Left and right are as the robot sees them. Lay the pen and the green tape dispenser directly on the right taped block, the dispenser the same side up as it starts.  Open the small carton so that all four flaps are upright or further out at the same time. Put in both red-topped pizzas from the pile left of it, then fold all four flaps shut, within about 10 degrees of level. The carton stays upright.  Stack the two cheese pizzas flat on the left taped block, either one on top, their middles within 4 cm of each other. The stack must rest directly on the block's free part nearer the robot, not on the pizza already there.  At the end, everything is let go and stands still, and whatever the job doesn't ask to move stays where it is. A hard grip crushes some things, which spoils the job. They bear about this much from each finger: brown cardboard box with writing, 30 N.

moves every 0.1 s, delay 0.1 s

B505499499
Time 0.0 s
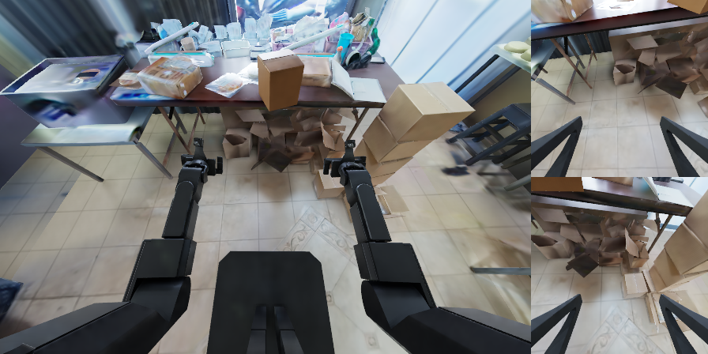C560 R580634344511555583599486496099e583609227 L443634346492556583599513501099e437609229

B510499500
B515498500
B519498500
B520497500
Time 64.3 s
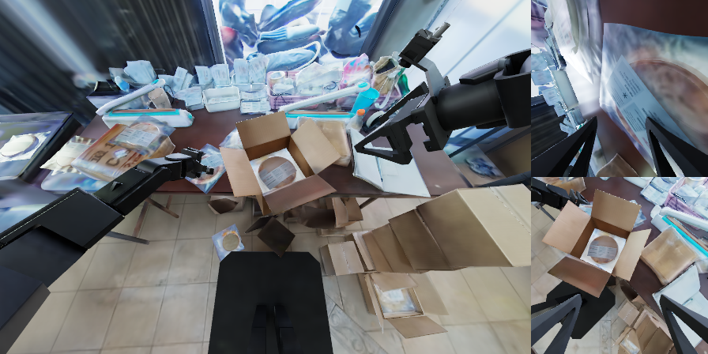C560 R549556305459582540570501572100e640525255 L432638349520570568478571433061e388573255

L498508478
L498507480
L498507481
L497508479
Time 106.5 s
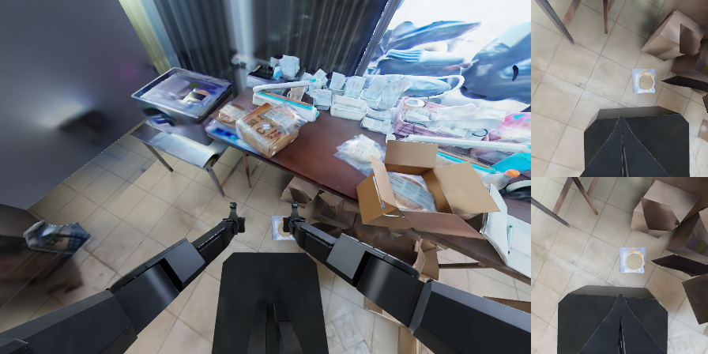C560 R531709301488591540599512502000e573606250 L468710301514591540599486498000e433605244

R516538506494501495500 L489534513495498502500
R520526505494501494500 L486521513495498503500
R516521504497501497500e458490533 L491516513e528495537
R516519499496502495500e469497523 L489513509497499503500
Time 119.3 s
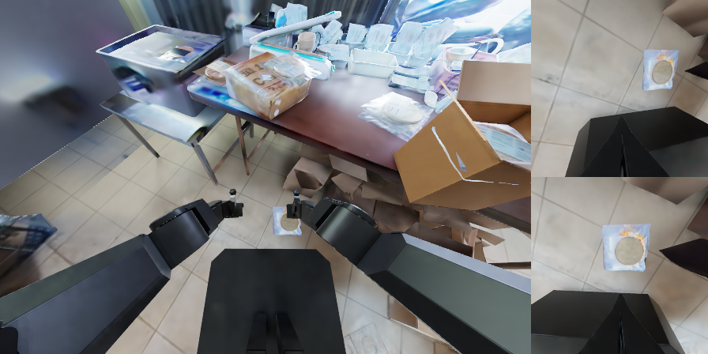C561 R537711311494599516600506499000e554595272 L465710312526595516597474498000e443595271

R501509501 L493510502499498503500
R501510501 L502511502
R501510501 L507510501
R502508502499500500500 L509508502499501498500
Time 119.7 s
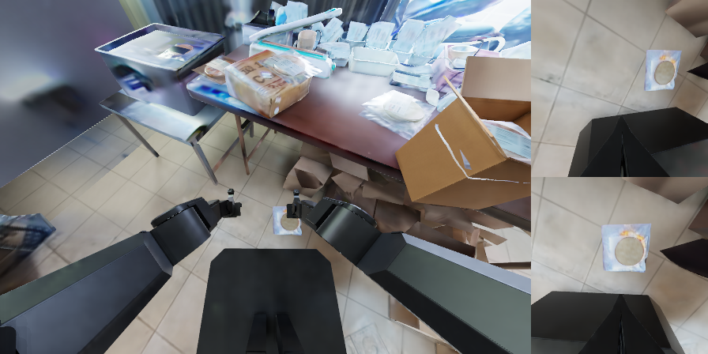C560 R535712313494599516600506500000e552595274 L460711314524596516597476499000e442595275

R502508502 L507508502
R502508504e513517492 L505508504
R502509502e513518491 L505509504
R499511502 L506510504
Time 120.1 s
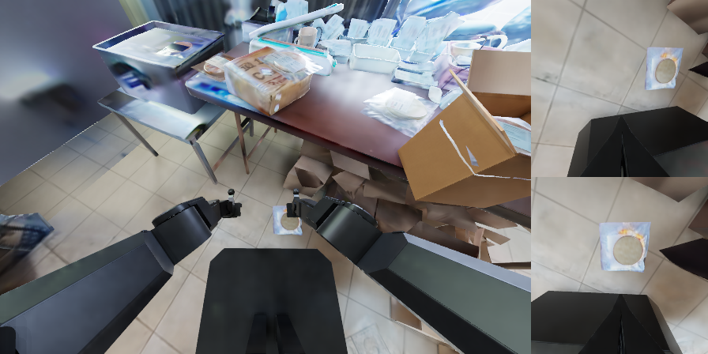C560 R535709318493599515600507498000e555594276 L463709316526595515597474499000e444593277

R505512495499498499500 L504508504499499499500
R506513493e508516493 L505508505e500510502
R505514495 L505508505
R504515494 L504508505
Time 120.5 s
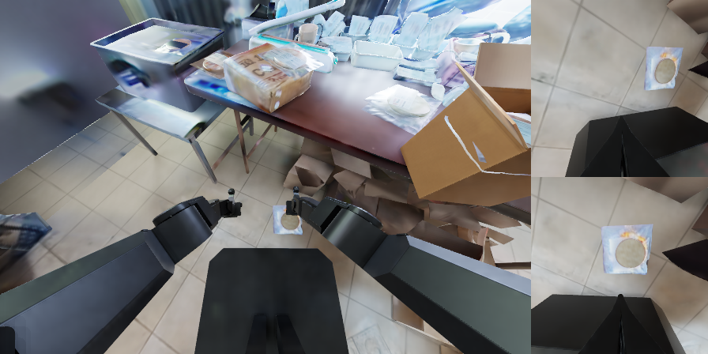C560 R537710317493599515600507499000e558596273 L465710315527595514596473500000e446594276

R506517493e493509503 L503509504
R503513495e504514494 L501509503
R502507499498500499500 L500507503498500501500e498509501
R496506504 L503508502e491512496
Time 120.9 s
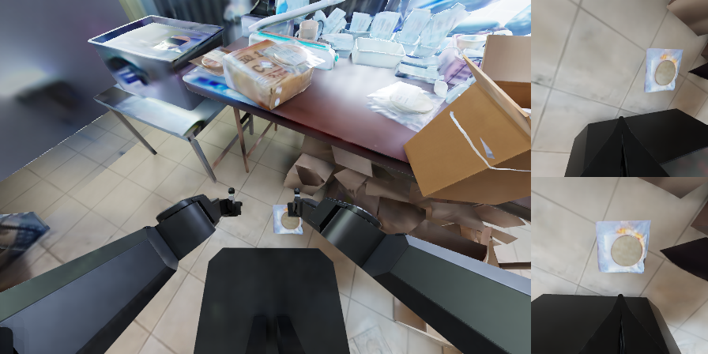C560 R540709316495599513600505501000e559595274 L466709315526596513596473501000e449592277

R502511497 L508507504501501497500
R506514494 L497513496
R507517493 L491516494
R507514494498500500500 L491513495498499500500
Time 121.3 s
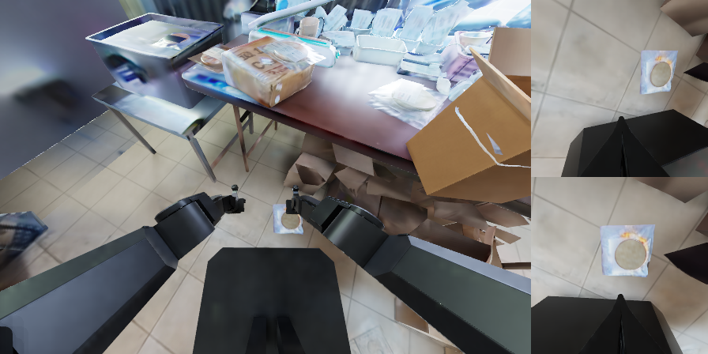C560 R536706318494599514600506499000e558594273 L468705320529595513596471497000e445591279

R506513494 L491513495
R507513496e508516492 L490514496
R507513497e508516492 L491513496
R504517494 L491514496
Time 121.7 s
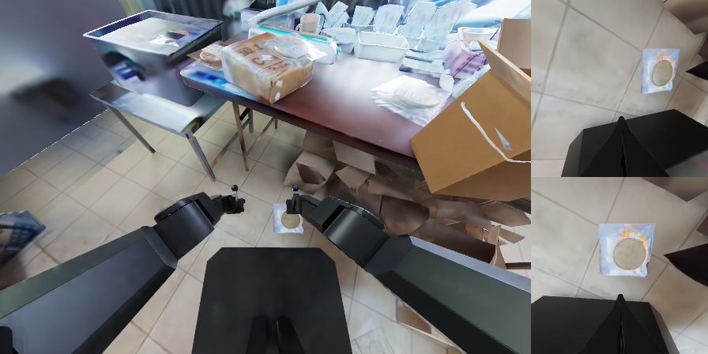C560 R537703318494599513600506501000e559592273 L468702318529595512596471498000e445589277

R504515491 L495514495e500511499
R507512493e507514494 L498514493498500499500e506509504
R503512495 L494514492496499501500
R506513497 L503510501
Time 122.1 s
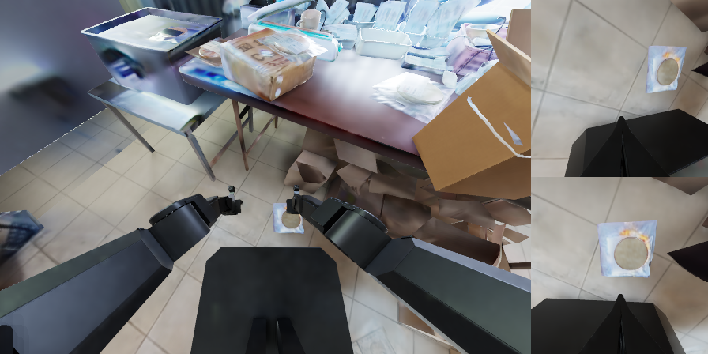C560 R538708318493599512600507498000e561597273 L465708317529595510596471499000e444594278

R506517495 L506508505
R506514495 L506510505
R508509495496501497500e507514494 L507506506500500498500
R499507503e507514494 L506506506
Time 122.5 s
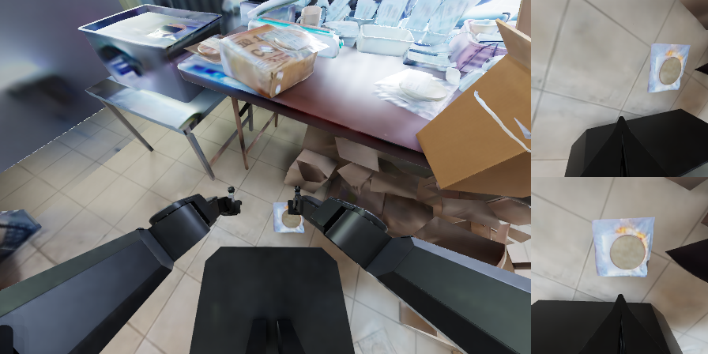C560 R541708320496599511600504501000e562598275 L466709318530595510595470500000e445594278

R499511498 L506508505
R500518497 L508508504502501498500e503510502
R499515497 L496514496e506509504
R506509491496502497500e509516491 L492515493
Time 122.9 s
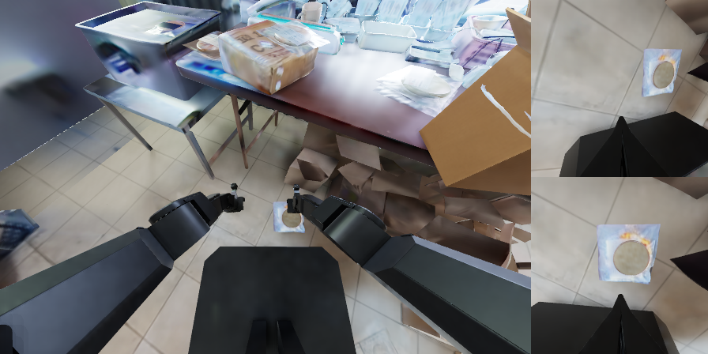C560 R536706321494599512600506501000e559594276 L466704321532594512595467500000e442591279

R503505500 L497510498498500500500
R506518494 L504507503
R503519497 L504508505
R505514492495501498500e497509503 L503508505
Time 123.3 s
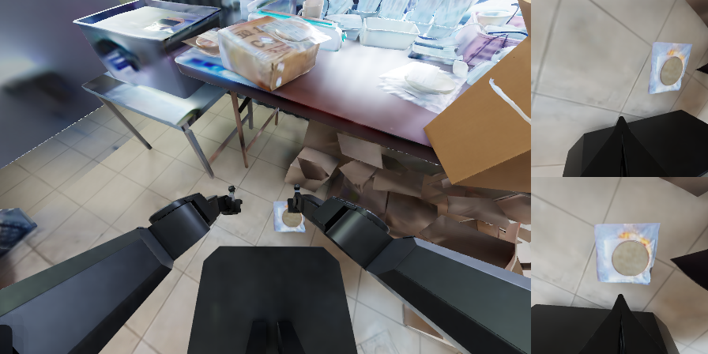C560 R539707318494599511600505501000e563595274 L466706316531594510595468501000e445592277

R503506499e514517489 L502510504
R502502505 L505507504500501497500e503508504
R504517496 L492511499497499501500
R503522494 L500509504
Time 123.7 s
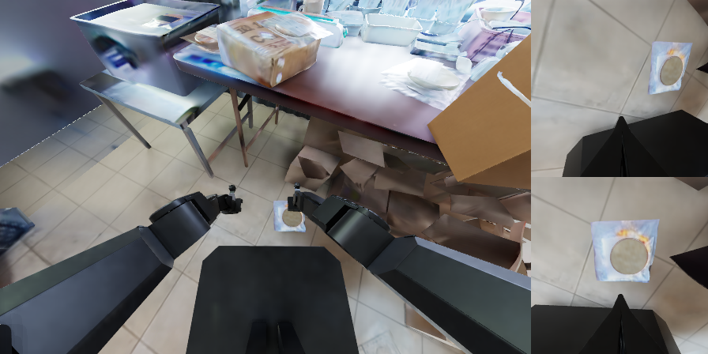C560 R537706317493599513600507500000e560596270 L465706315533594507594467498000e442592276

R504517490496501497500e492509504 L503509504
R503507499e510516491 L500511502e502510502
R500503502 L497511500
R503516496500499502500 L498508503499499500500
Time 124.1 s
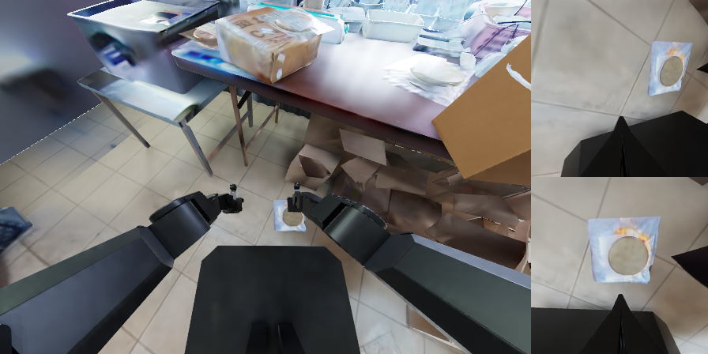C560 R540705322495599510600505499000e561595277 L469706319534594508594466499000e445593279

R504522493 L498507505
R509515492496502496500 L500507506
R505506499 L501508504e502509503
R500504501 L492514498498498502500
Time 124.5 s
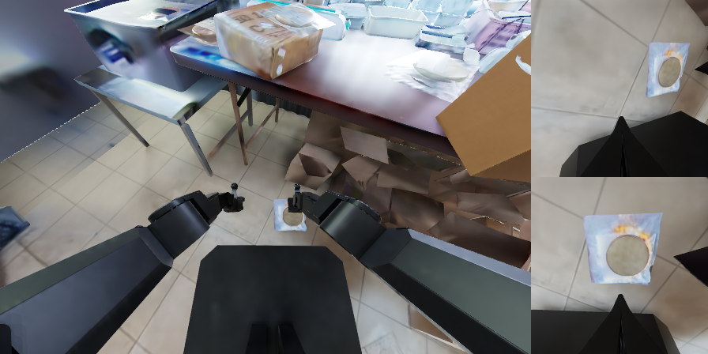C560 R538707315496600508600504499000e558595271 L466706312534594508594466499000e443593272

R504506495499499501500 L501508502499500499500
R501517497 L502508504
R500516500 L501508505
R505511494498501498500 L501509505
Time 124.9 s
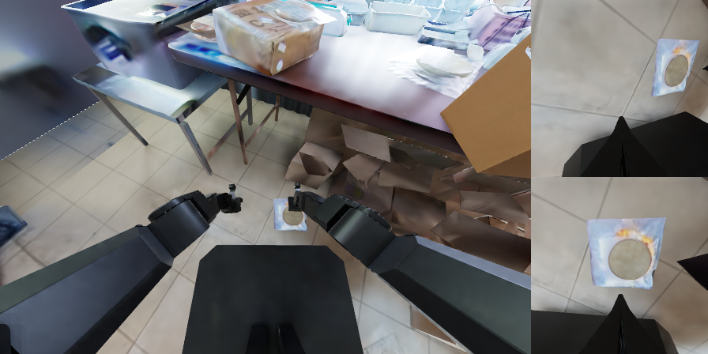C560 R540707317495600508600505500000e564597272 L468706316535594506594465499000e444593277

R502505497e517520484 L500509505
R503514497500499501500 L501507506
R503516494 L504508504e499510500
R505510493497501497500 L506508503e499511499
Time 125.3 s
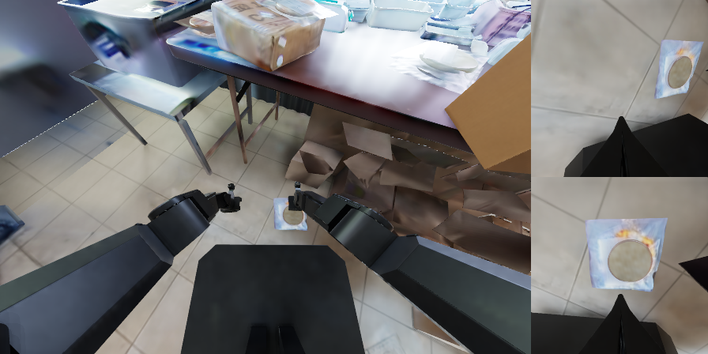C560 R539704321496600506600504498000e562594276 L464703321533594506594467499000e442589282

R498503501 L507507502
R501512498 L504508500499500498500
R505514492 L502509499
R509512491497501498500 L502510500
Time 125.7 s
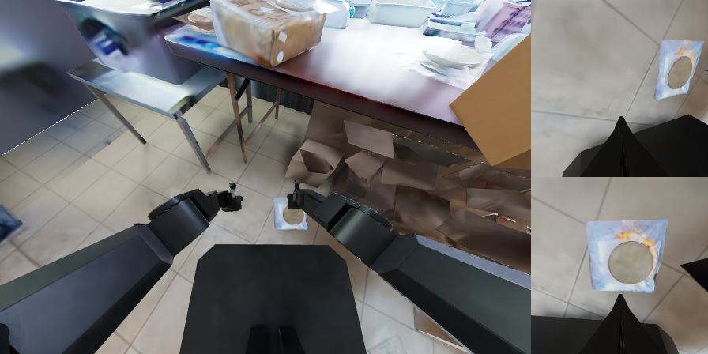C559 R534702325494599508600506500000e559594278 L463702323535593506594465499000e439590282

R502508495 L501509500
R503513495 L501507501
R504512493 L501508501
R508514491497500498500 L501507502499499499500
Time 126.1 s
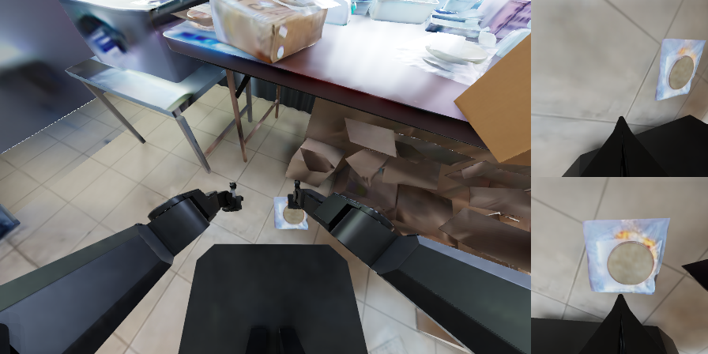C560 R539705318496600506600504499000e563597272 L467705316536593506593464499000e443593276

R501509498 L500509501
R504511497 L500508504
R502508499 L499508504
R504510496 L499508504500499499500
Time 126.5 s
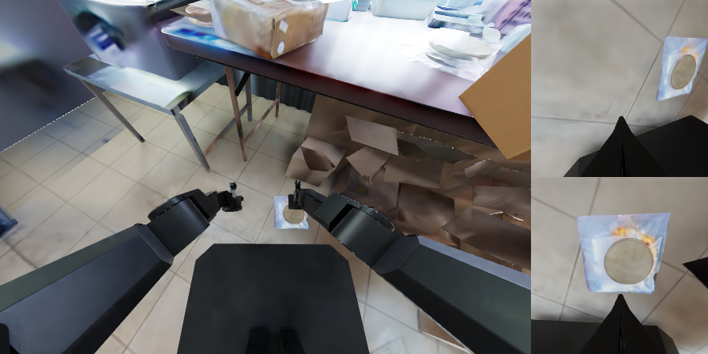C560 R539705325495600506600505498000e563598277 L468706323536593505593464498000e443594283

R504511497 L499508505
R505515493 L499507506
R506513491 L499506505
R506513492 L499507505500498499500
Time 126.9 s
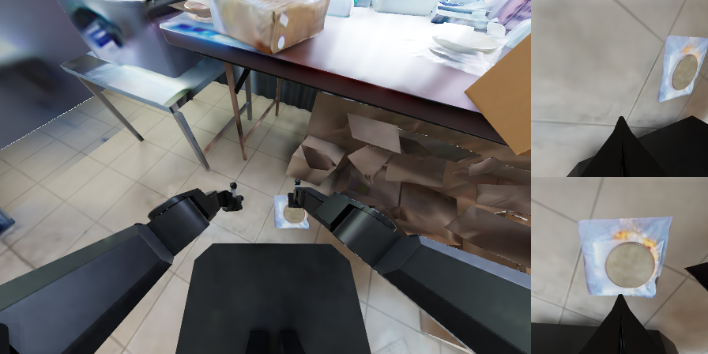C560 R536700320495600507600506499000e562595271 L466702316537593505593463498000e441590276

R506512492498500499500 L498507504e496509500
R506511492 L500505505e496508499
R506510493 L504503504
R506508493 L499503501
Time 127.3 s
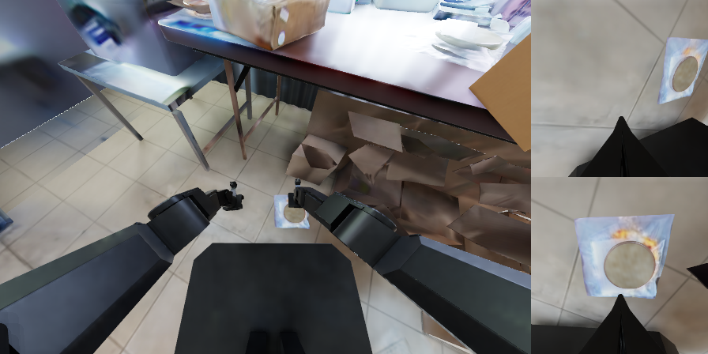C561 R540701321495600506600505499000e567596272 L471702319538592505593462499000e445591278

R506506493 L496502501
R506505493 L494503498
R505505493 L495502498
R505505493 L499500502
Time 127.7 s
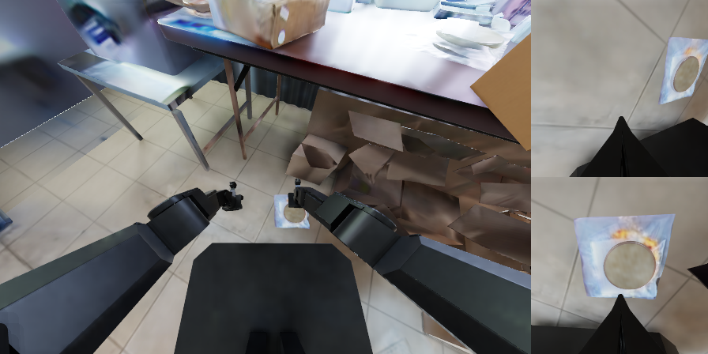C561 R540701321495600506600505499000e567595272 L470702318537593505593462500000e445591278

R506505493 L502500502
R505504494
R502502497 L499501499
R497500501
